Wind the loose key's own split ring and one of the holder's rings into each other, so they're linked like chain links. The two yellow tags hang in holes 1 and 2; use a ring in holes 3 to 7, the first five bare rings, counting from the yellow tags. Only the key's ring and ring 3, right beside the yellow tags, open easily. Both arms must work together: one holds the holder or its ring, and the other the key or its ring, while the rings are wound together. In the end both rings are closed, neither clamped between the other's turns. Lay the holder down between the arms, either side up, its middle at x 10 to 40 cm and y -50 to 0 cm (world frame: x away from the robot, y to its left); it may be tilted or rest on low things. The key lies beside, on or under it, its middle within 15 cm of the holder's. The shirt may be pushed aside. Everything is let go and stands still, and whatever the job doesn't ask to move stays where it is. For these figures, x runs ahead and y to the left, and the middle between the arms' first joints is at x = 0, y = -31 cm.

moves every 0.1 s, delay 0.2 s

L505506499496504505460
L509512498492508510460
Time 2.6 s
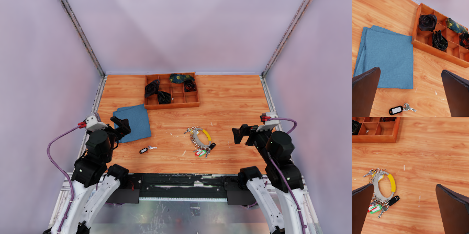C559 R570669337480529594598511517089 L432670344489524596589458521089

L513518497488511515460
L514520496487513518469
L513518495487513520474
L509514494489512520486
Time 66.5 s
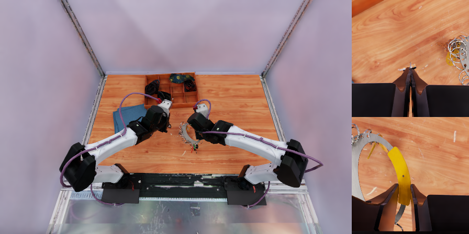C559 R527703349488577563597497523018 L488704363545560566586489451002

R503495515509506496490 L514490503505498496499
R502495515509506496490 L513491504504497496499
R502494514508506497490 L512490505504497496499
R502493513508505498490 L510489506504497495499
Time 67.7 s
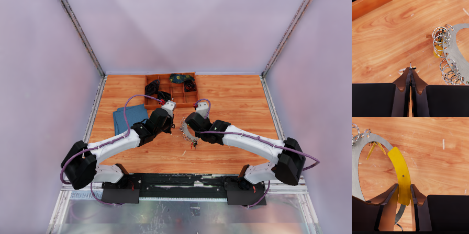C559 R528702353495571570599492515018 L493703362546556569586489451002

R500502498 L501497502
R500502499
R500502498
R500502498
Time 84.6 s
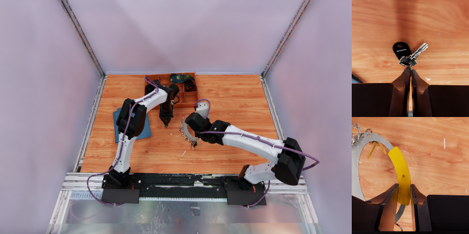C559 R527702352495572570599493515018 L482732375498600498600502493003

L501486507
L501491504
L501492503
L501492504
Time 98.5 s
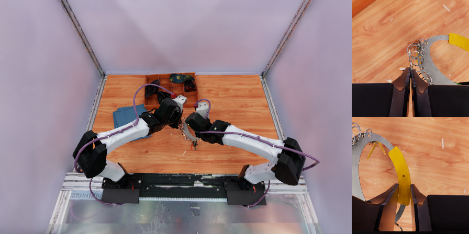C559 R528702353496571570599492514018 L504700364554564556578487439003

L494502500509508503498
L494502500509508504498
L494502500507507503498
L495502500505505503498
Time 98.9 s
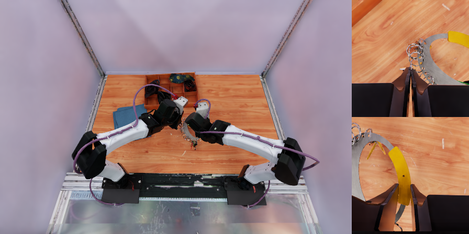C559 R528702353496571570599492515018 L504700364556561556574493434003

L495502500504504502498
L495502500503503501498
L495502500503502501498
L495503500502502501498
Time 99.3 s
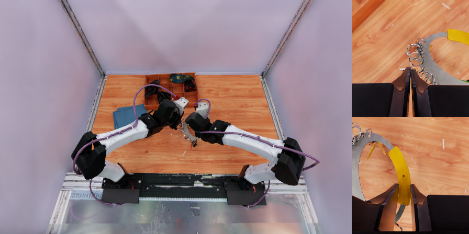C559 R528702353495571570599492515018 L504700364557561556572496431003

L495502500
L496502500
L497502499
L498502499
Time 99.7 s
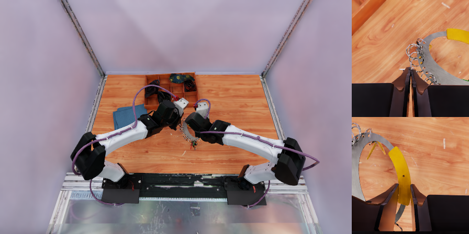C559 R528702353495572570599493515018 L503700364558560556571498429003

L498502500
L498502500
L498501500
L498501500
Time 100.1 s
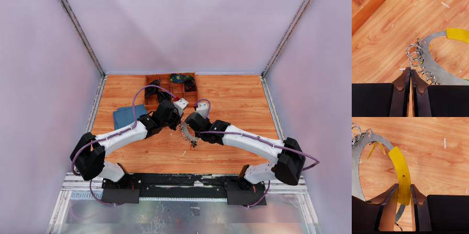C559 R527702352494572569599493515018 L503700363558559555570498429003

L498501500
L498502500
hold
L499501500
L499501500
hold
L498502499
L497502498
L496503497
L495503497
L495503497
R502500501 L496503498
R503500501 L497503498
R503500501 L497504498
R503500501 L497504498
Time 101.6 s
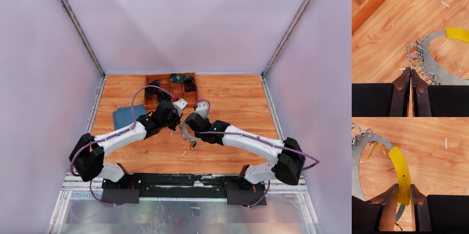C559 R527702352494572569599493516018 L502700363558559556570498429003

R503500501 L498504499
R503500501 L498503499
R503500501 L499503499
R503500501 L499503499
R502500500 L499503499
L499503499
hold
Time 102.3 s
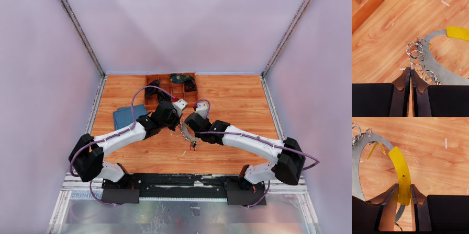C559 R527702352494572569598493516018 L502701363558559556570498429003

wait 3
L503500500
L504499500
L504499500
L504499500
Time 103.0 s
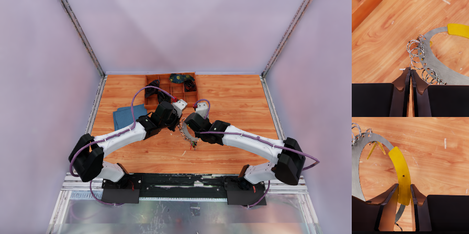C559 R527702352494572570598492516018 L502701362558560555570498429003

L503499501
L503499501
L503499501
L503499501
L503499501
L504499501
L504499501
L503498501
L502497502
L501497502
L501498501
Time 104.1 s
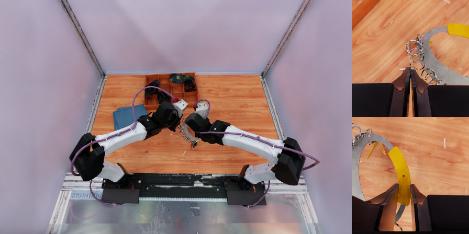C559 R527702352495572569598492516018 L502702362558561555570498429003

hold
hold
hold
L501500500
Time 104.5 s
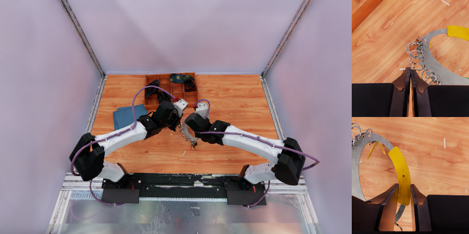C559 R527702352495572569598492516018 L503701363558560555570498429003

L502499499
L502499499
L502499499
L502499499
L502499499
L502499499
L502499499
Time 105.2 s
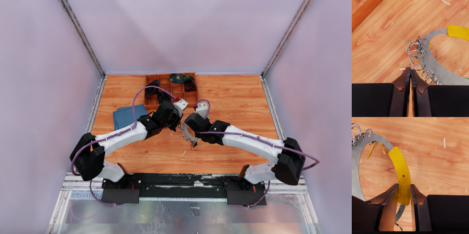C559 R527702352495572569598492515018 L503701363557560556571498429003

L502499499
L502499499
L502498499
L501498500
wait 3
L502499499
L502499499
L502499499
L502499499
L502499499
L502499499
L502499499
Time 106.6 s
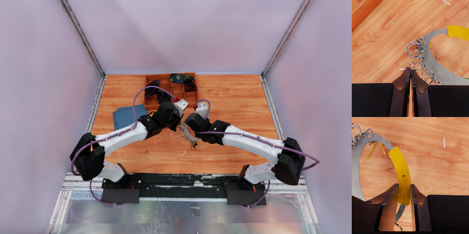C559 R528702352495572569599492515018 L503701362557560556571498430003

L502499499
L502499500
L501499500
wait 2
L502498500
L503498499
L503498499
L502498499
L502498499
L502498499
L502498499
L502498499
L502498500
L502498500
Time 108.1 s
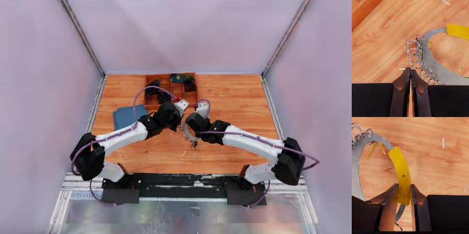C559 R528702352496572570599492515018 L503701362556561556571499430003

L502498500
L502499500
L502499500
L502499500
L502499500
L502497500
L503496500
L502496501
L502496501
L502496501
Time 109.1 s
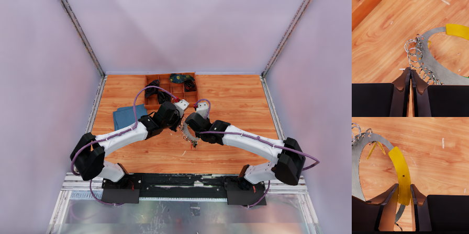C559 R528702352496572570599492515018 L503701362556561556571499430003

L502496500
L502496500
L502497500
L502497501
L502497501
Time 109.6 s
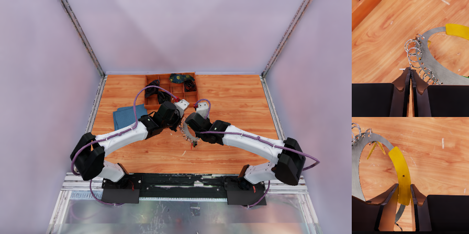C559 R528702352496571570599492514018 L503701362556561556571499430003

L502497501
L502497501
L502497501
L502497501
L502497501
L502498500
L502498500
L502498500
L502498500
L502498500
L502498500
L501498500
L501498500
L502497500
L503495501
L502496501
L502496501
L502496501
L502496501
L502496501
L502497501
L502497501
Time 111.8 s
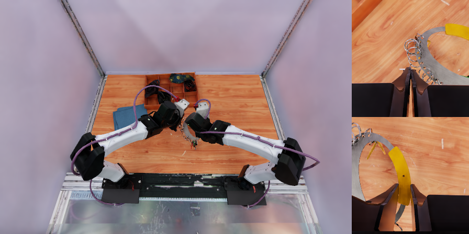C559 R528702353496571570599492514018 L503700362556561556571499430003

L502497501
L502497501
L502497501
L502497501
L502498501
L502498500
L502498500
L502498500
L502498500
L502498500
L502498500
L502498500
L501498500
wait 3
L499501500
L497502501
L494504501
L494504501
L494505502
L495505502
L495505503
L495506504
L495506504
L495506504
L495506503
L495506503
L495506503
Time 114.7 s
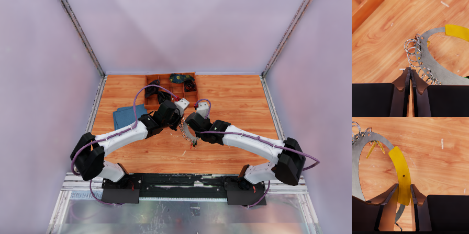C559 R528702353496571570599492514018 L504699362557561556571498430003

L495507502
L495507501
L495506500
L495505500
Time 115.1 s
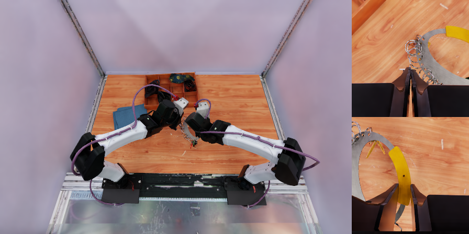C559 R528702353496571570599492513018 L504700363558559555571497429003

L495505499
L495505499
L495504499
L495504499
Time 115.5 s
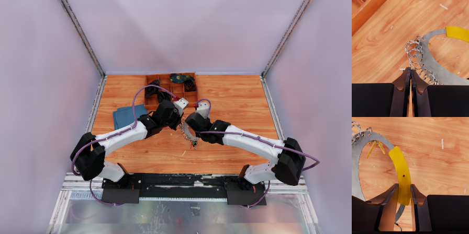C559 R528702353496571570599492514018 L504700363559559556570497429003

L496504499
L496503499
L496503499
L496503499
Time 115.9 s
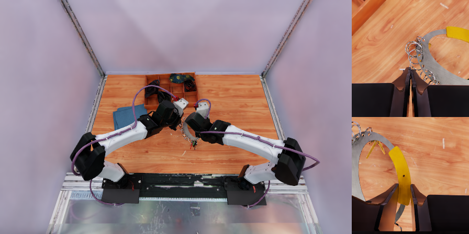C559 R528702353495571570599493514018 L503700363559559556570497429003

L496503499
L496503499
L497502499
L497502499
R502499501 L497502499
R503498502 L498502499
R503498502 L498502499
R503498502 L498502499
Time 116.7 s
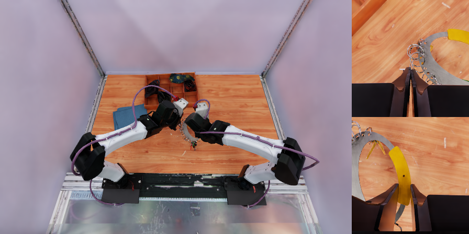C559 R527702352494572569598492516018 L503700363558559556571498429003

R503498502 L499502499
R503498502 L498502499
R503498502 L499502499
R503498502 L499502499
R503498502 L499501499
R503498502 L499501499
R502498502 L499501499
R502498502
R503498502 L499501499
R502498502 L499502499
R502498502 L499502499
R502499502 L498502499
R502498502 L498502498
R502498502 L498503498
R502499502 L498503498
R502499501 L498503498
R501499501 L498503498
L498503498
R502499501 L498503498
R502499501 L498503498
L499504499
L499504499
L499504499
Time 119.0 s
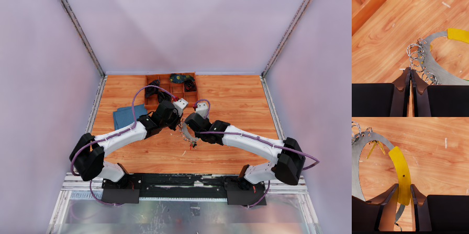C559 R527702352494572569598493516018 L502700363558559556571498429003

L500504499
L500503500
hold
hold
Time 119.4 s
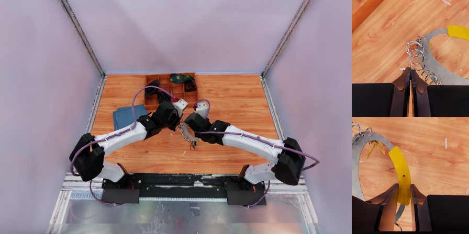C559 R527702352494572569598493516018 L502701363557560556571498429003

L501499500
L502499499
L502499499
L502499500
L502498500
L502498500
L501498500
L501499501
hold
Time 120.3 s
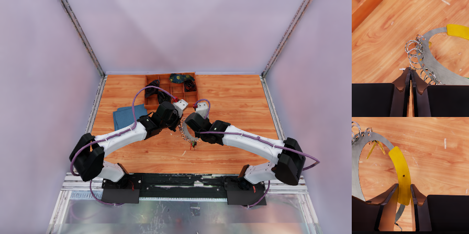C559 R527702352494572570599493516018 L502701362557560556570498429003

L501498501
L501499501
L501499501
L501498501
L500498502
L500498502
L500499502
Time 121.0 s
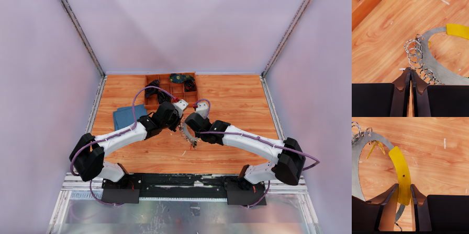C559 R527702352494572570599493516018 L503701362557560556571498429003

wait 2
L501499502
L502498502
L502498502
L501498502
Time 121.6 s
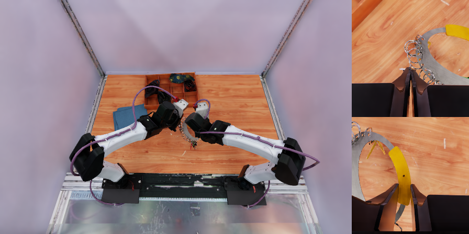C559 R527702352495572570599492515018 L503701362557560556571498429003

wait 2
L501498501
L501497501
L501497501
L501497501
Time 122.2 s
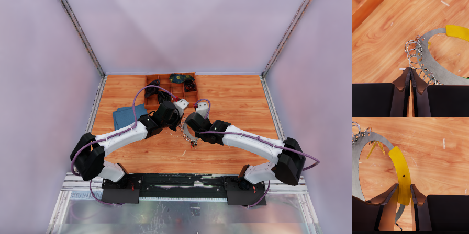C559 R528702352495572570599492515018 L503700362557561555571498429003

L501497501
L501498501
L501498501
L501498501
L501498501
L501498501
L501498501
L501498501
L501498501
L501498501
L501498501
L502497501
L502496502
L502496502
L502496502
L502497501
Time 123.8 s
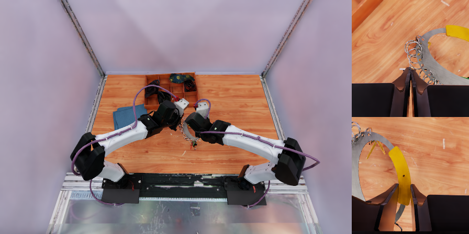C559 R528702353495571570599493515018 L503700363557561555571498429003

L502497501
L501497501
L502497501
L502497501
L502497501
L501497501
L501497501
L501497501
L501497501
L501498500
L501498500
L502497501
L503496502
L503496502
L503496502
L502497501
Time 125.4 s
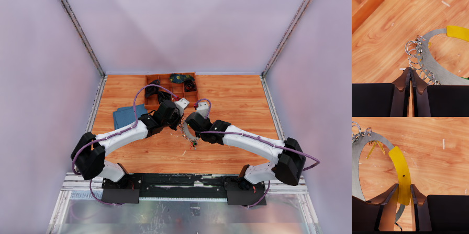C559 R528702353495571570599493514018 L503700363556561555571498430003

R499501499 L502497501
L502497501
L502497501
L502497501
L502497501
L502497501
L502497501
L502497501
L502497501
L502497501
L501498500
L501498498
L501498498
L500498498
L500498498
L500498498
L500498498
L500498498
L500498498
L500498498
L500498499
L500498499
L500498499
L500498499
L500499499
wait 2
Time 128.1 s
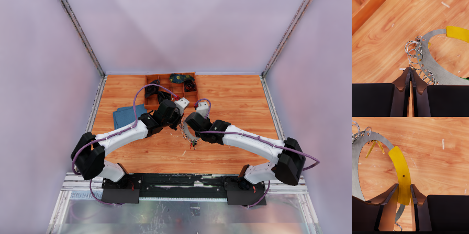C559 R528702353495571570599493514018 L503699363557561556571498430003

L500502499
L500502499
L500503499
L500503499
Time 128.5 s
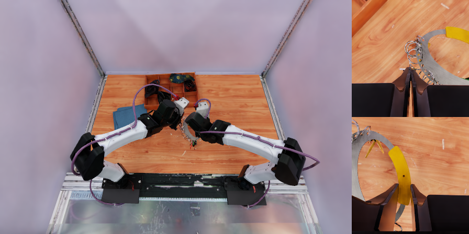C559 R528702353495571570599493514018 L503699363557560556571498430003

L500502498
L499502497
L499501497
L499501497
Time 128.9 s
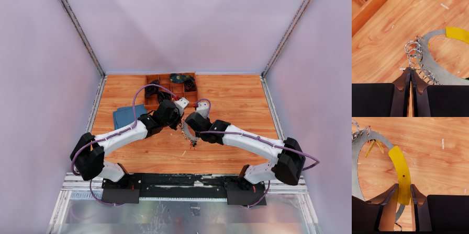C559 R528702353496571570599492514018 L504699363557560556571498430003

L499501498
L499502498
L499502498
L499502498
L499502498
L499502498
L499502498
L499502498
L499502499
L500502499
L500502499
L499501498
L497501497
L498501498
L498501498
L498501498
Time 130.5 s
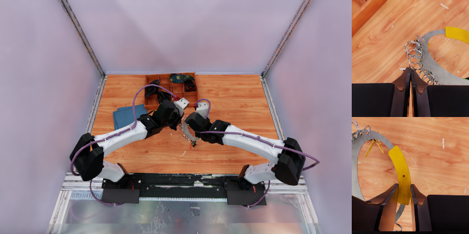C559 R528702352495572570599492515018 L503699363557560556571498430003

L498501498
L498501498
L498501498
L499502499
L499502499
L499502499
